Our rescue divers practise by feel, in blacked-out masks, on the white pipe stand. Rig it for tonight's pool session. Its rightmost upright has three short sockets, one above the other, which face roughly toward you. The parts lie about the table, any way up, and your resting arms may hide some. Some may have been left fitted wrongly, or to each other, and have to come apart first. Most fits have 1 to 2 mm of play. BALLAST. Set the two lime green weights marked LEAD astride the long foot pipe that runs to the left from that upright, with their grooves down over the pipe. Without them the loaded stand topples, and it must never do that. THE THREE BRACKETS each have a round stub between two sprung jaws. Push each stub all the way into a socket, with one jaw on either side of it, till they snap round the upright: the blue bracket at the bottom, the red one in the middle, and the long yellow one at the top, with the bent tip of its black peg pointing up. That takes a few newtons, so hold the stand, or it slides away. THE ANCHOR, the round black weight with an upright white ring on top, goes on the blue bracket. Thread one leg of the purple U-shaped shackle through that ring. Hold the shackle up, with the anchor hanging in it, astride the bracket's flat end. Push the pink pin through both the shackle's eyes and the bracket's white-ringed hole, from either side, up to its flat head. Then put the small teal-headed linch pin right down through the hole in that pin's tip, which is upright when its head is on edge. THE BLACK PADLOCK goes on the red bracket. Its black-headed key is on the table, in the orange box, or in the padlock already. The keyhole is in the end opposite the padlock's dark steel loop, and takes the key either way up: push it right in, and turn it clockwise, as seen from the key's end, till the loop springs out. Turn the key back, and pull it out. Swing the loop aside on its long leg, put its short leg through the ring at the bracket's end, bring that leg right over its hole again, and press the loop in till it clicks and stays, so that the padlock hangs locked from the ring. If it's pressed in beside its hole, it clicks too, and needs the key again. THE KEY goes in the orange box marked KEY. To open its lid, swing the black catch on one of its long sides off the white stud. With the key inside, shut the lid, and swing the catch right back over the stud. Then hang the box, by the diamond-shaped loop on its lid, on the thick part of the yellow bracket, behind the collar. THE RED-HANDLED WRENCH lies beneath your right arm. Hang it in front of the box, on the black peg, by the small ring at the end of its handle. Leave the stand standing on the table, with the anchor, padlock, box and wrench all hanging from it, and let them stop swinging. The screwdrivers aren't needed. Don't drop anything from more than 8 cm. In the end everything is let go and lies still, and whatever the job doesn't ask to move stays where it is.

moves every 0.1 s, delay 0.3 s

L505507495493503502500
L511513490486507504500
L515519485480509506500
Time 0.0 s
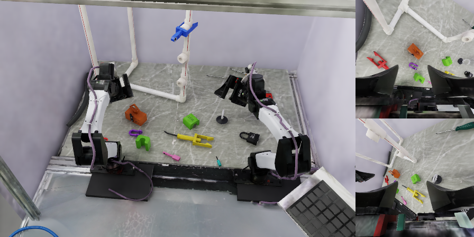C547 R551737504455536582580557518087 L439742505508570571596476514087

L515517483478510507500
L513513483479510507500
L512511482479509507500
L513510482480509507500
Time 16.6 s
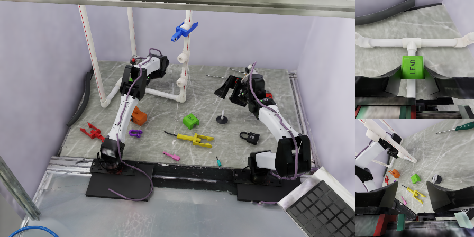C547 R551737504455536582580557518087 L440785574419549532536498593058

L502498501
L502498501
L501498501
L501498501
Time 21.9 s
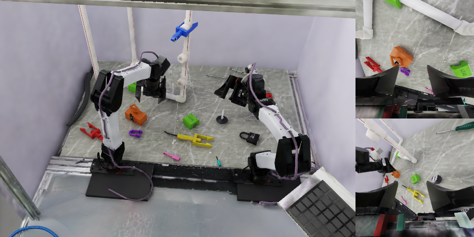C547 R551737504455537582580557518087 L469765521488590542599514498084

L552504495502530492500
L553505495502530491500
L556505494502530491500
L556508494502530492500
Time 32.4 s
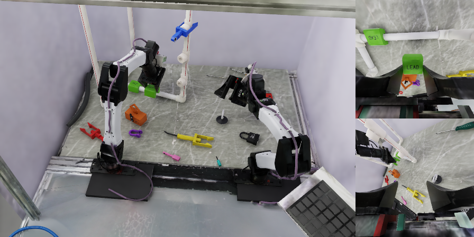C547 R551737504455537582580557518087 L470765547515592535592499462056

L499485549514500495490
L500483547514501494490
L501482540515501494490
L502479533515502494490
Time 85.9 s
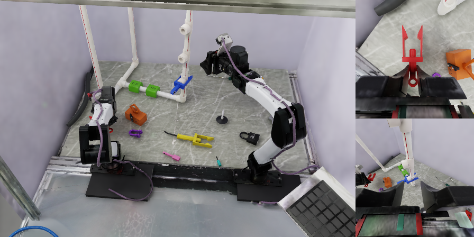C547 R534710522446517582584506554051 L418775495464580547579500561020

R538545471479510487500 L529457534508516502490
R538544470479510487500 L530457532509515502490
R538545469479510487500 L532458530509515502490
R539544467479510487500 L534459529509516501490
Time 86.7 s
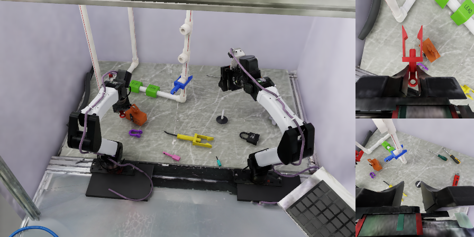C547 R554724505466548581593505536051 L438760506483581557596500528020

R538540464479508487500 L542462524509516499490
R529532472483505490500 L544463522509516499490
R518524481487503492500 L546463521510516499490
R509518489491500494500 L548464520510516498490
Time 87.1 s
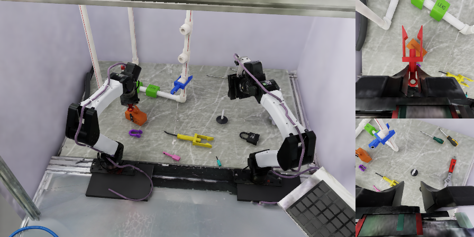C547 R564732496477562575596503527051 L450753509494581558600500510020

R505514493493500495500 L549466519510515497490
R505512495494500495500 L550467518509515497490
R505511496495500496500 L551468517509515497490
R504510497495500496500 L538471516509511497490
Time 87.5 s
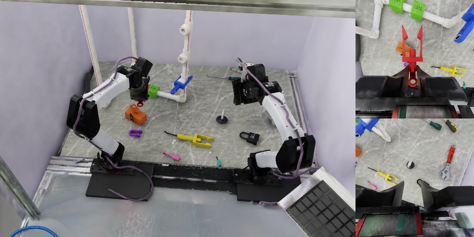C547 R568735493482567572597501524051 L464748510505581558600500491020

R503508498496499497500 L539473516510510496490
R501506499498499498500 L542475515509511495490
R501502500 L552474516510513495490
L544475515510511495490
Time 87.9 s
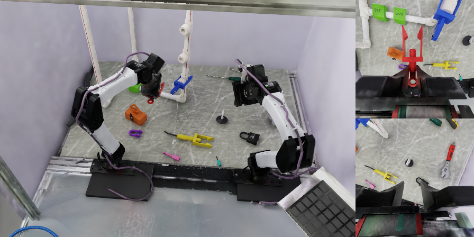C547 R569737492484570569597499524051 L476745510514582556597500476020

R499498501 L545477515510510494490
R499497501 L547477517510510493490
R499497501 L556477518510512493490
R500497501 L549478518511510492490
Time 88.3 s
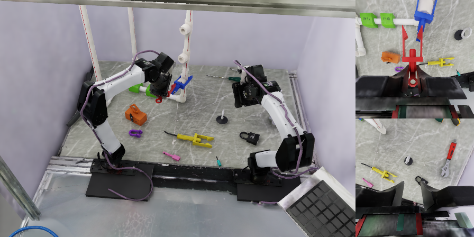C547 R569738491484572568597498524051 L487745509520583553593501464020

R500497501 L550481518511510492490
R500498501 L551483520511509491490
R499498501 L560484522511510490490
R499498501 L552483521511508490490
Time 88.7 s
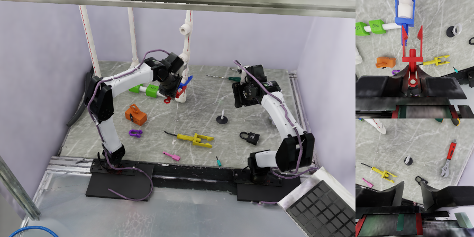C547 R569738491484572568597498524051 L497746509525584549588501453020

R499499501 L553486522512508489490
L555487525512508488490
L560491526512509488490
L552488525512507489490
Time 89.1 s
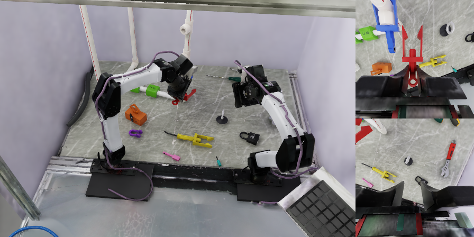C547 R569738491484571568597498524051 L507749509529584545583501445020

L550492525511507489490
L549494528512506488490
L554498532512506487490
L547494529512505488490
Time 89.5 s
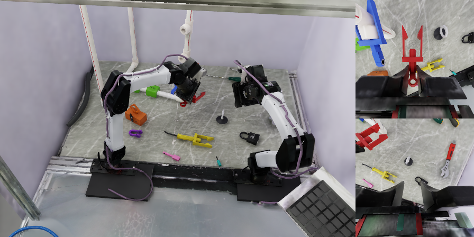C547 R569738492484571569597498524051 L516756511532584543579501439020

L544497531511504488490
L542497534512504487490
L544501539512503487490
L539497534512503488490
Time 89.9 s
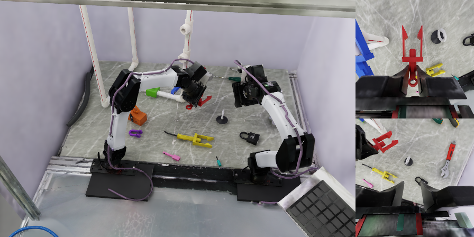C547 R569738492484571569597498524051 L523764515534585541576501435020

L534500537511501488490
L530499540512501488490
L529501543512500487490
L526503541512500489490
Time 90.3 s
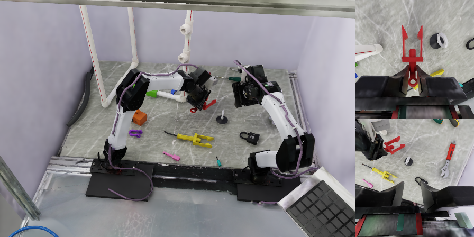C547 R569738492484571569597498524051 L528773518537584539573500431020

L524502536511499489490
L522498531511499489490
L521495528511499489490
L518496525510499490490
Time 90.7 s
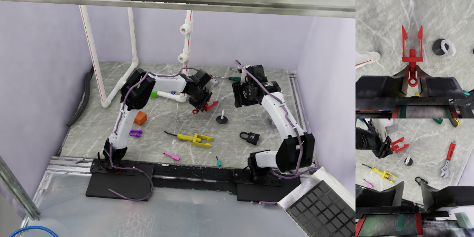C547 R569738492484571569597498524051 L531780523539583540572499431020

L515497524509499492490
L514498523509499492490
L513497523509498493490
L513496522509498492490
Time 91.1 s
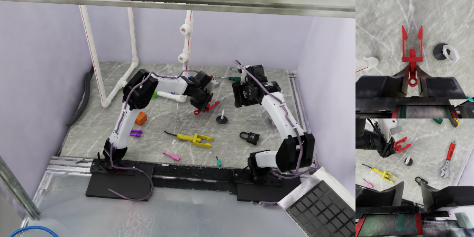C547 R569738492484571569597498524051 L533783525542581541571498430020

L513496522508498492490
L512493521508498492490
L512491521508498493490
L512489520509498493490
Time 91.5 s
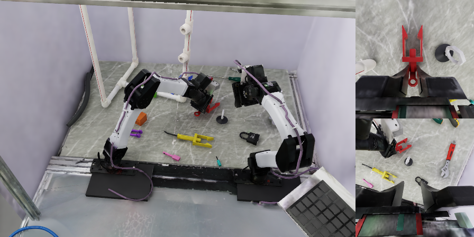C547 R569738492484571569597498524051 L533786526542581541571498430020

L512488520509498493490
L512488520509498493490
L512488520508498493490
L511489518508498494490
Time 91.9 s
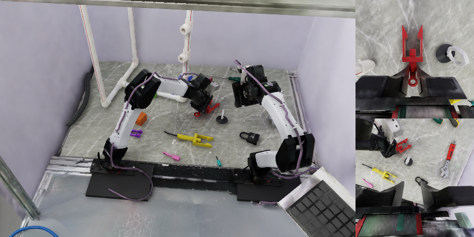C547 R569738492484571569597498524051 L534786526542581541571498430020

L509490516507498495490
L508490513506499495490
L506491509504499496490
L504493506503499497490
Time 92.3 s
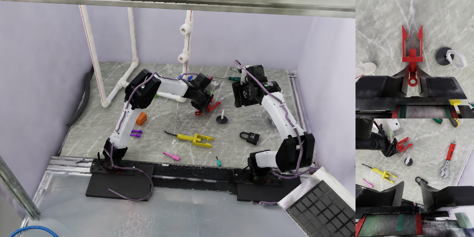C547 R569738492484571569597498524051 L535786529544578544571498430020

L502496502
L501497500
hold
L500499498
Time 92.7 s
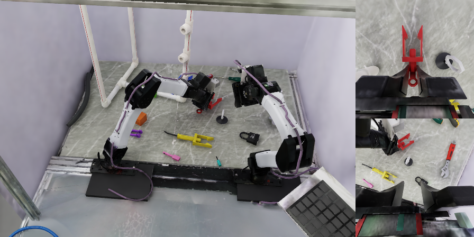C547 R569738492484571569597498524051 L537784531547575547572499431020

L500499498
L500500498
L500500498
L500500498
L500500498
L500500498
hold
L499505498498500501490
L498509497
L498512497
L498513496497500501490
L499515497
L500516498
L500519498
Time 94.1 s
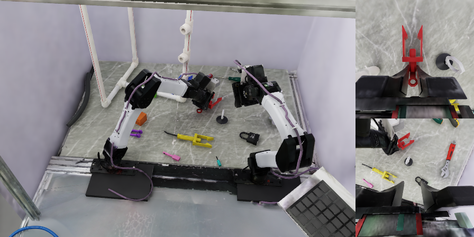C547 R569738492484571569597498524051 L536784531546575547572499431020

L500520499
L500516499
L501511500
L501508500
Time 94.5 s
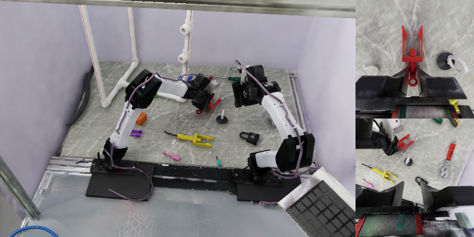C547 R569738492484571569597498524051 L536787531545576547572499431020

L502507500
L501508500
L501508500
L500508499
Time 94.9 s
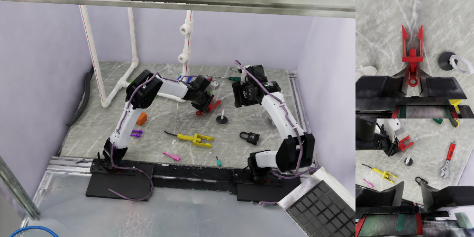C547 R569738492484571569597498524051 L536788531545576547572499431020

L500506499
L500503499
hold
hold
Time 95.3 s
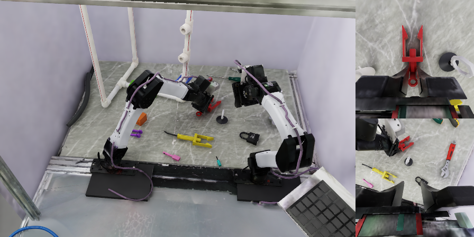C547 R569738492484571569597498524051 L536790531545576546572499431020

L501499500500500500516
L500500500500500500516
L500500501500500500515
hold
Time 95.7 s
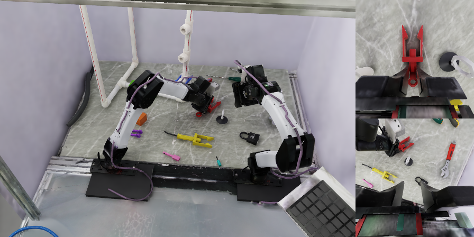C547 R569738492484571569597498524051 L536790530546576546572498431020

hold
hold
hold
hold
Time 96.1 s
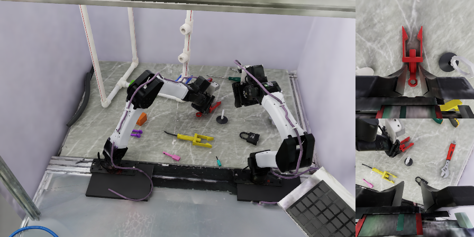C547 R569738492484571569597498524051 L536790531546576546573498431034

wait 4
L500499500505500496500
L501498499510501492500
L501498499514501489500
L500498498515500488500
L501499499516500488500
L501499499517500488500
L501500497517500488500
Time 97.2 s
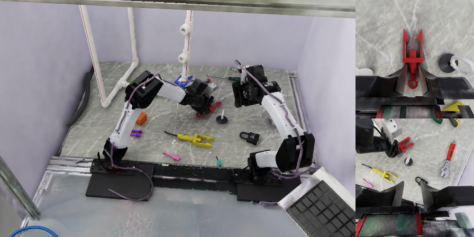C547 R569738492484571569597498524051 L537789531553566553572496431034

L500500496517500488500
L500501496516500489500
L501501498517500489500
L501502499517500489500
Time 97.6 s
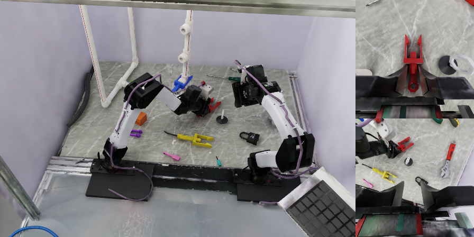C547 R569738492484571569597498524051 L537788532562549562572496431034

L500502498517500488500
L500503496513500492500
L499503495508500497500
L499504494504499501500
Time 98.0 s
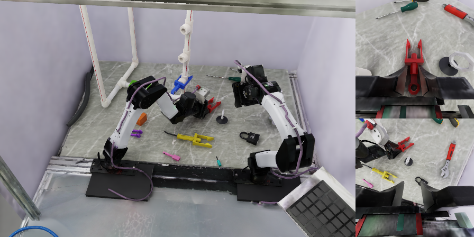C547 R569738492484571569597498524051 L538788533567530568572497431034

L498504493
L498504493
L498504494
L499504494
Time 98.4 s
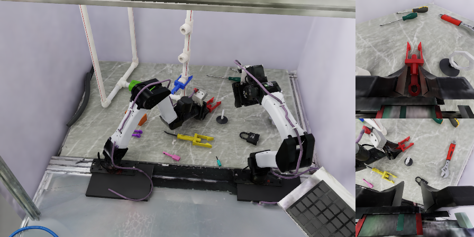C547 R569738492484571569597498524051 L538788534568523570572497431034

L499504496
L499504497
L499504498
L499504499
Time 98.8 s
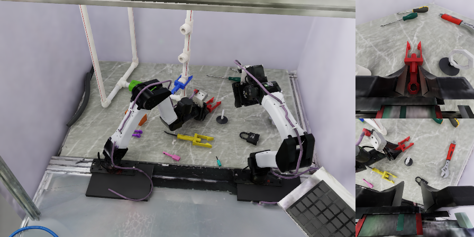C547 R569738492484571569597498524051 L537788533567522571573499431034

L499504499
L500504499
L499504499
L499503499
L499503499
L499504499
L499503499
L499503499
L499503499499500501466
L499503499499500501466
L499503500499500501478
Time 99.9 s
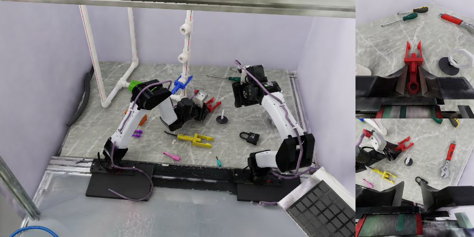C547 R569738492484571569597498524051 L537788533567522571573499431034

L498503500499500501478
L499503500499500501478
L499503500
L499503500
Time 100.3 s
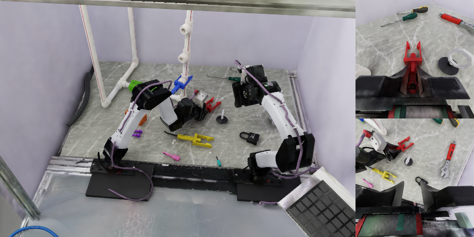C547 R569738492484571569597498524051 L538788532567522571573500431023

L499503499
L500503499
L500503499
L500503499
L499503499
L500502499
L499503499
L500502499
hold
R490492509504498503500 L499490498
R480485518508495505500 L498478498
R470478527512493508500 L497468497
R472479526511493507500 L498468498
R469474530513493508500 L496460493502500497490
R467469532516493509500 L495449489504500494490
R462463536518491510500 L492438485505500492490
R459459538520490511500 L494429485506499490490
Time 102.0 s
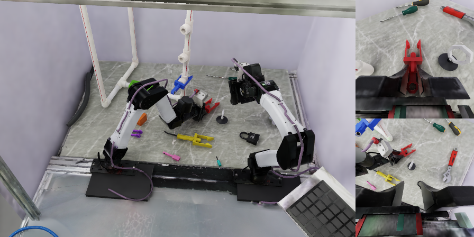C547 R564736497479566572596500528051 L535788530565531569573501431023

R459456540521490512500 L496422487508499487490
R468461530517492510500 L503428496510498485490
R468459530518492510500 L501429497510497485490
R466457530519491511500 L497432497510496486490
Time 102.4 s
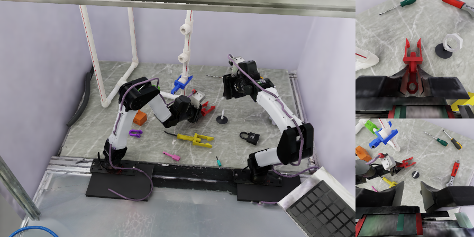C547 R555732505470556577594503535051 L528783521564539566571503429023

R460454534521490512500 L491430492509496486490
R457453536521489512500 L490424491510496485490
R456451536522489512500 L490423493510496484490
R457448536523489513500 L488428493510496484490
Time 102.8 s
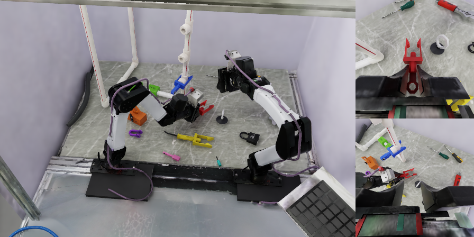C547 R548727513462545581591505541051 L524777516564540566570504429023

R457447535523489513500 L485435493509496485490
R457446534523489513500 L483438493508496486490
R457445533523488513500 L482438495508495486490
R457445531524488513500 L482437496509495486490
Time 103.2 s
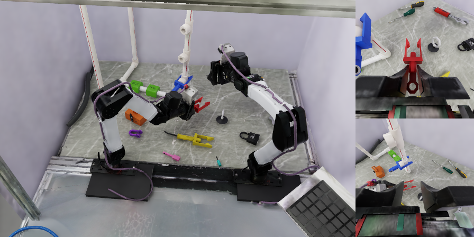C547 R538721523452531582587506548051 L518766511565537567571504429023

R458446531523489512500 L480438498509495486490
R457448530522489511500 L478440499509494487490
R458449529520490511500 L476441501508494488490
R468457519516492509500 L475437505509494488490
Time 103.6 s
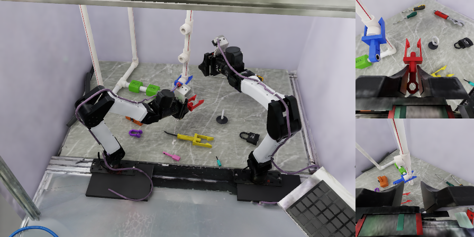C547 R528714533444515581583506556051 L510758507564536568572505430023

R479465509513494507500 L473434509509493488490
R487471500510496505500 L472431513509493488490
R490473498508496504500 L476424517511493489490
R491477498507497504500 L488428516511495488490
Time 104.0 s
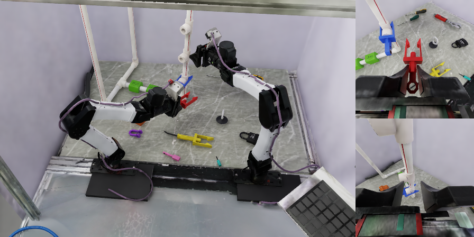C547 R520709541439503579579504561051 L501750504562535570574505433023

R491478498506497503500 L491423517513496487490
R492480499506497503500 L490423517513497487490
R495487499504498502500 L492429516513497487490
R498496501 L497431514514498486490
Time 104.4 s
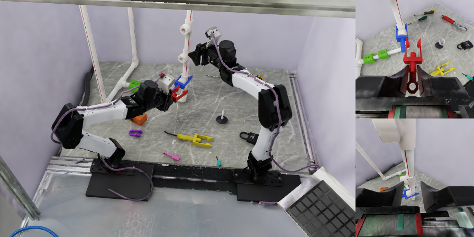C547 R519705541438498578578504562051 L494743506557536574577506437023

R499504501 L500431515514499486490
R500507501 L499429518514498487490
R500506501 L500428519514497486490
R500504500 L502429519515498486490
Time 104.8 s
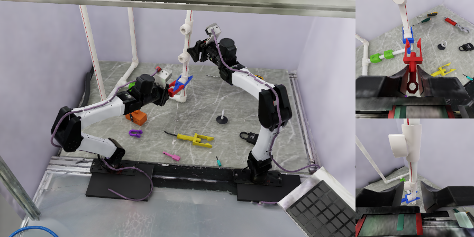C547 R517700541436493577577502564051 L490739508555538574578507438023

R500504500 L502435517514498487490
R500504500 L500437518514498487490
R501503500 L501438516514498487490
R501503500 L505440517515499486490
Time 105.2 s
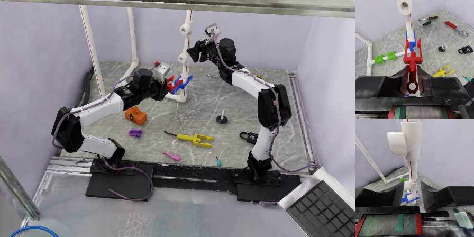C547 R517701541436493577577502564051 L488733511554537576580507440023

R501503500 L509444517515499487490
R501503500 L510445519515499487490
R501503500 L511443520515499486490
R501503500 L511439521516499485490
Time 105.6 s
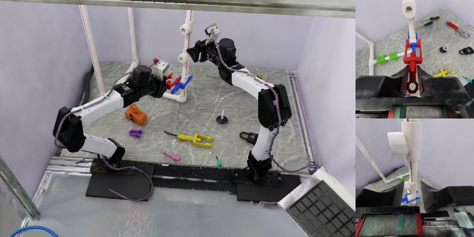C547 R517701541436493577577502564051 L488732512553537576580507440023

R501503500 L511437521517499484490
R501503500 L510436519518499484490
R501503500 L509436517518499484490
R501502500 L508434516518498484490
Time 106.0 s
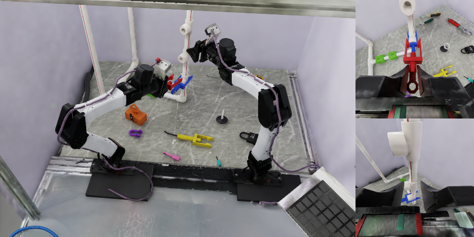C547 R517701541436494577577502564051 L489733514553540575580507440023

L508434516518498483490
L508435516518498484490
L507437515518498484490
L507440514517498484490
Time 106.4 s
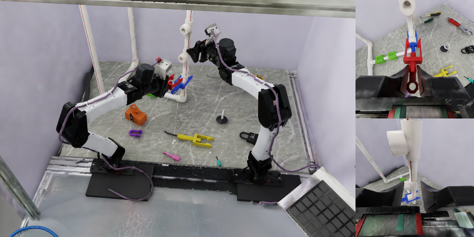C547 R517701541436494577577503564051 L489733515553540575580507440023

L505451512515499487490
L504463509512499489490
L503472506509499492490
L504479504507500494490
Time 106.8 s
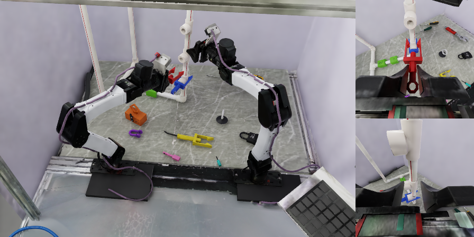C547 R517701541436494577577503564051 L490724517555531578581506441023

L503486502505500496490
L502492501503500497490
L501496500
hold
